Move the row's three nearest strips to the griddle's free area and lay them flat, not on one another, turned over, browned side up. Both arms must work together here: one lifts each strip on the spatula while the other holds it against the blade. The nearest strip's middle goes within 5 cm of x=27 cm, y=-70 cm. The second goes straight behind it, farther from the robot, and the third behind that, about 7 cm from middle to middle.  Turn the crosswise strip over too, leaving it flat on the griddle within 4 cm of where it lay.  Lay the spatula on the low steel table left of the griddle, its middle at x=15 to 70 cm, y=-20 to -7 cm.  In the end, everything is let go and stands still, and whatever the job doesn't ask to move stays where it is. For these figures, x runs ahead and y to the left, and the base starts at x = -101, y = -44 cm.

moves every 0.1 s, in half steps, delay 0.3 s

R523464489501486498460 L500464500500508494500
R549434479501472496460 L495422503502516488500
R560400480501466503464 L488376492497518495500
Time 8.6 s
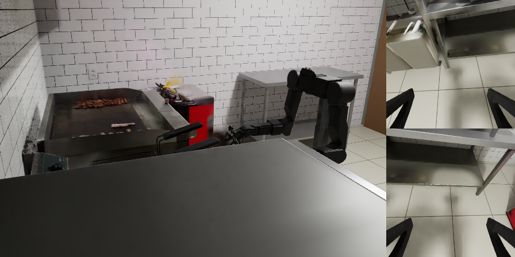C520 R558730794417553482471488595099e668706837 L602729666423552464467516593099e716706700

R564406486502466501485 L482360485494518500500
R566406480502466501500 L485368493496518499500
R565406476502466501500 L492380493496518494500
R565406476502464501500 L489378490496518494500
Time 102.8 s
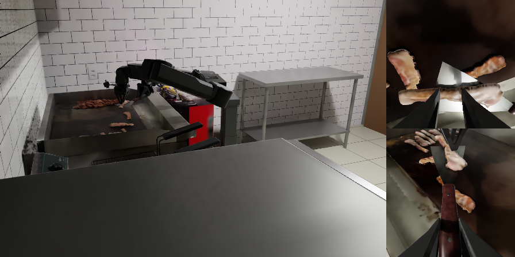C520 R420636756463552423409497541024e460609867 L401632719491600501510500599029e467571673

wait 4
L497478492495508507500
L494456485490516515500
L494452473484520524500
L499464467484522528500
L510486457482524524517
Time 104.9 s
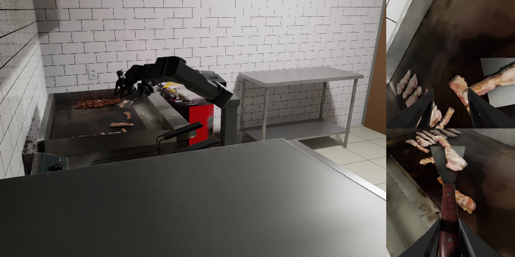C520 R420636756464552423409497541024e460609867 L399618702433573492546550573046e485565653

L526530473483524518500
L526532473485522520500e528552443
L525532477485524520500e527562439
L527540484492524517500
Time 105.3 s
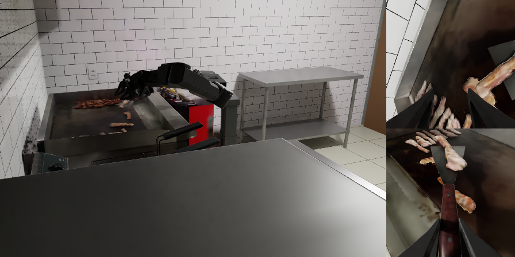C520 R420636756464552423409497541024e460609867 L400618698420561498547564560046e490570645

L525530483487524520500
L526534488485524520500
L526544486485522518500e524560457
L523544491485522518500e522568459
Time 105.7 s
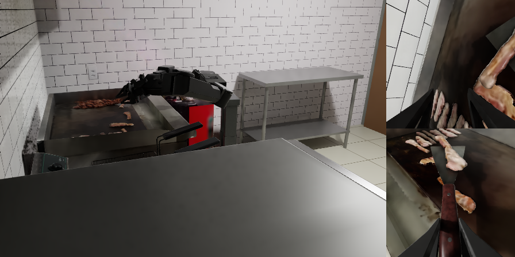C520 R420636756464552423409497541024e460609867 L402621694411545506543579544046e494578636

L521538493491522519500
L517522494494514511500
L515522494495510507500
L514522498492514513500
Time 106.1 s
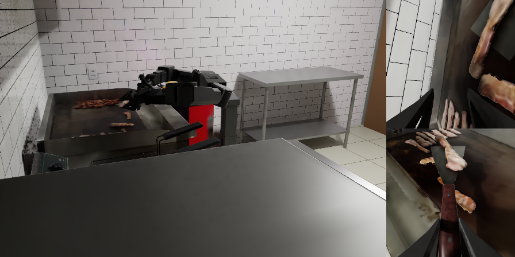C520 R420636756464552423409497541024e460609867 L404626693406531518534590526046e498587629

L513530492490512511500e515542480
L512532490490512511500e515544478
L507520491494514515500
L504516488492512515500
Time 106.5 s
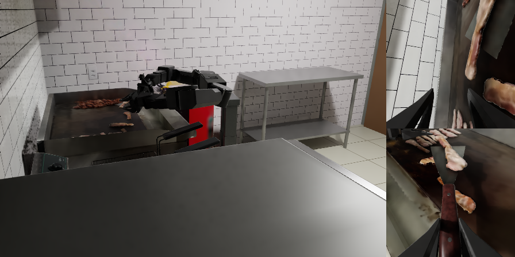C520 R420636756464552423409497541024e460609867 L405628695406520529525596515046e499592627

L501516480495502507500
L499516476
L503510480
L503510480
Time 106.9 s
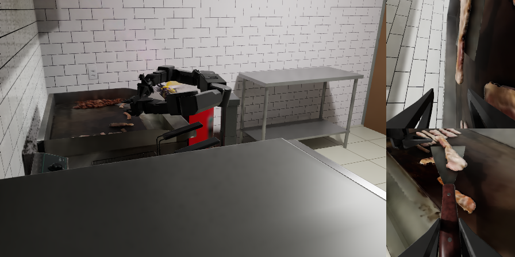C520 R420636756464552423409497541024e460609867 L407630697409512539517598508046e500597625

L503510482
L503510482
L502508488
L501504494
hold
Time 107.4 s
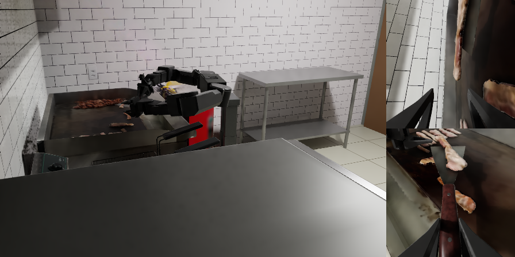C520 R420636756464552423409497541024e460609867 L407631696409512539516598508046e500598625

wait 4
L481504518
L463510535
L464508557
L476502571
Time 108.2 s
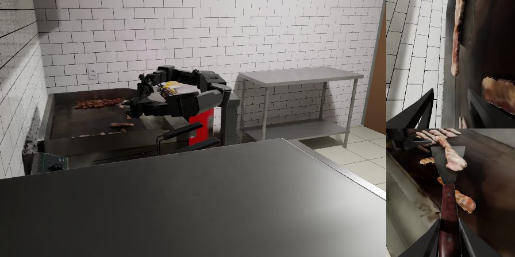C520 R420636756464552423409497541024e460609867 L406632694408512537516598508046e500598625

L489494547502504500460
L494496525502504500460e485510506
L496498512502502498469e496510501
L497496510502502500490
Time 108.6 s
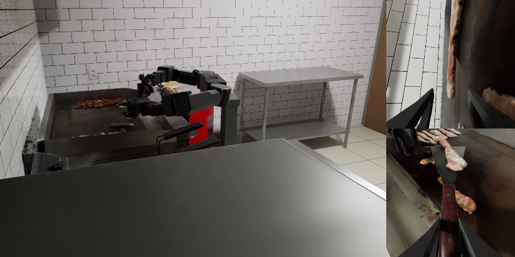C520 R420636756464552423409497541024e460609867 L401634700408513536516598507039e492598629

L497494510502502500494
L499494510500502500494
L499496508500502500494
R501504522 L497492506
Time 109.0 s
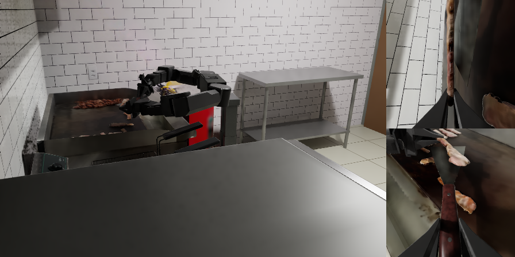C520 R420636756464552423409497541024e460609867 L401634702408513537517598508007e491600629

R498508544 L496492501
R489508573503506496490 L495484503495498493494
R483508588505510495490 L495474507492494485494
R481502588505508493490 L495454518490494486494
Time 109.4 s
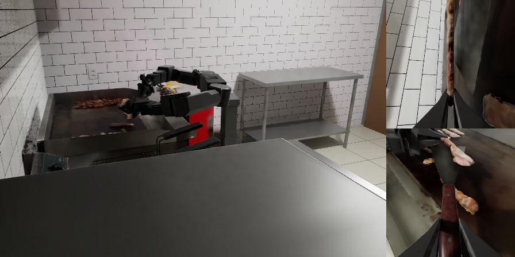C520 R421636755465552422408497538024e460609867 L401634702408513537517598508007e491600629

R483498562503508494490 L497464520493498495494
R481488562500510498490 L498468516493500493494
R488484569501506496490 L497478510488496484494
R483480589501508496490 L492458513488494488494
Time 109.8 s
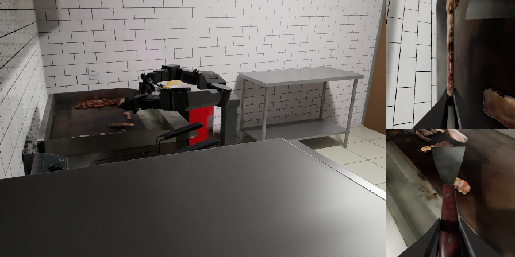C520 R421637770467556424408497538024e471608876 L400631702408525532527596504007e491593631

R478482568500510498490 L494466513493496493494
R481480564500510498490 L496472512491496493494
R490476569501504496490 L497474508490494484494
R486472583500508498490 L492460515490496486494
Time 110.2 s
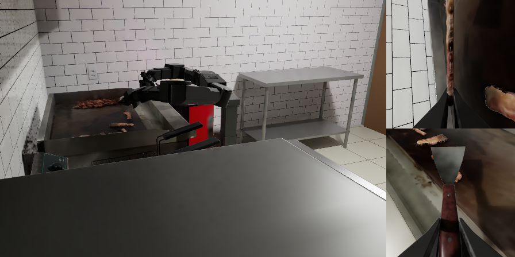C520 R421636780468558425408498538024e478608881 L400627703411536527537593500007e491587634

R478476570498512500490 L491466509491496493494
R486480553498508498490 L493474507493496495494
R493482546 L497482506493496491494e494484515
R491478549498506500490 L495478507493498495494
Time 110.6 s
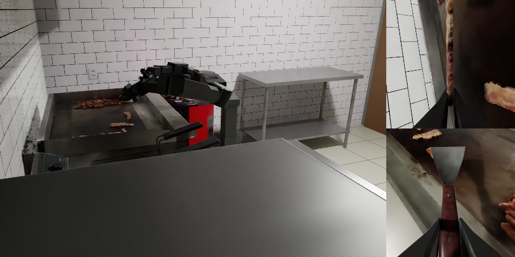C520 R420633791468561427408499539024e485607885 L399624705414547521547588496007e490580638

R490480545498508500490 L495476509496498497494
R491484535498506500490 L497482506497498495494
R494484527 L497484508
R494486527498506500490 L497486506496498497494
